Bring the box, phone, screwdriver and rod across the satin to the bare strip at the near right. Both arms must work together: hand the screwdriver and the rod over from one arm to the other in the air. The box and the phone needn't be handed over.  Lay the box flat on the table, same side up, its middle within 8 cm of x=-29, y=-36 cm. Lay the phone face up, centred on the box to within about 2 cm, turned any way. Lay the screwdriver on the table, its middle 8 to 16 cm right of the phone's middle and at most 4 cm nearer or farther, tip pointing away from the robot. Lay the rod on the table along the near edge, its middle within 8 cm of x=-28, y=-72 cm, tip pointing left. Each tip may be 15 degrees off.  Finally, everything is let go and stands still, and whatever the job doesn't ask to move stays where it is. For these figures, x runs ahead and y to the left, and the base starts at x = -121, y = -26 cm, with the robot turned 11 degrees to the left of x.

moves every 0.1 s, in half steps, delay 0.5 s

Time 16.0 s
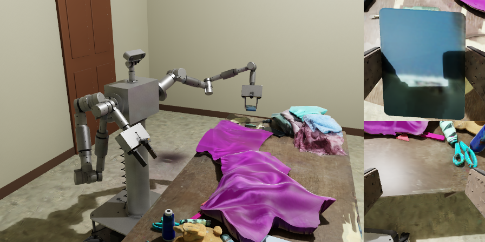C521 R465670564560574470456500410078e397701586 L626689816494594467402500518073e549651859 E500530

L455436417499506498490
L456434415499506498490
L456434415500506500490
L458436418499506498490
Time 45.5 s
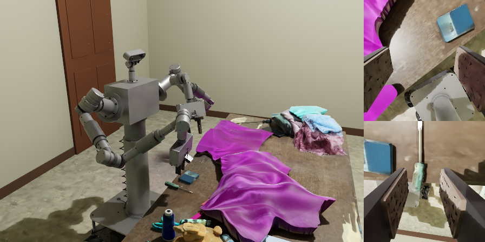C521 R497689576496598521458518411028e429669562 L520671643515594468414497449060e541654731 E500530

L767558701494452506500e530568622
L651540630499472503500e514540573
L643546659501470502500e509536576
L686562748503458501500e506548611
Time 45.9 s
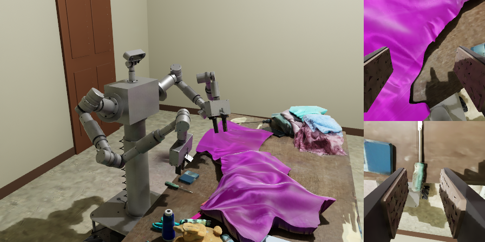C521 R497689576496598521458518411028e429669562 L559671653514592463426485435060e549664745 E500530

L628550687505466501500e504532581
L599548695507470500500e497528579
L617558784511462498500e489536607
L575544707509470499500e492524577
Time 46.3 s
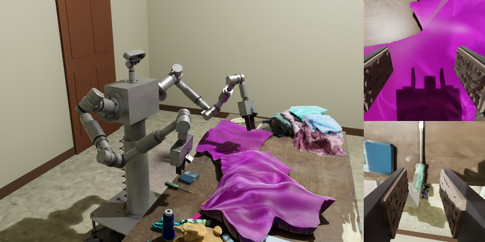C521 R498689577495598521459518411028e429669562 L604680687521591465446481418060e555676767 E500530

L546534692509474499500e489518570
L545536762513466499500e484518589
L526534781516462500500e480516591
L506522735514470501500e481510577
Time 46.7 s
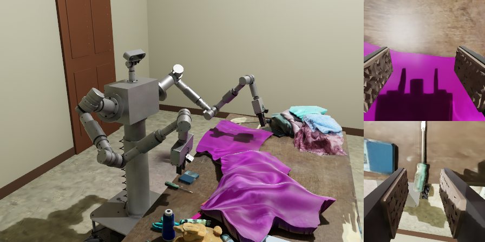C521 R498690577495598522459518411028e430669562 L633691732530592474468484407060e555683784 E500530

L495514669511480503500e487504555
L494506599507488500500e491502531
L498502539e494502513
L500500507
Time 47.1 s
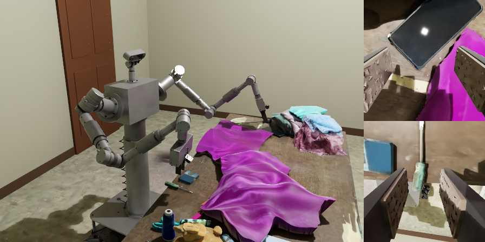C521 R497690577495598522459518411028e429669562 L645699782534593490491493401060e552687801 E500530

hold
hold
hold
hold
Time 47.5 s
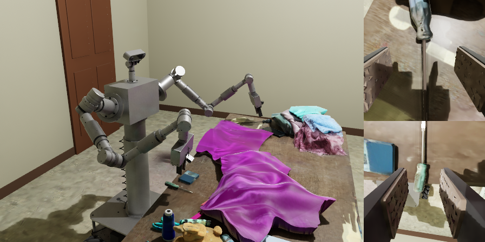C521 R498690577495598521459518410028e430669562 L643702816534594502506500400060e549689813 E500530

R500500500500500500526 L504524495500500500478
R500500500500500500526 L506544490500498500478
R498500501500500500509 L504546491498498501492
L505538492
L504522495
L500518500
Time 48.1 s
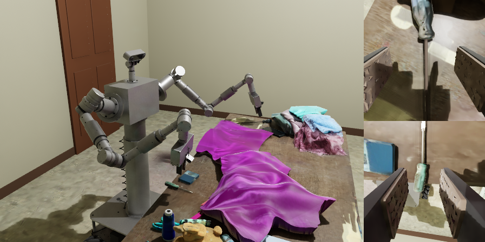C521 R498690577495598521459518410037e430669562 L644702816535594502506500400053e549689813 E500530

L500518500
L500518500
L500514500
L500512500
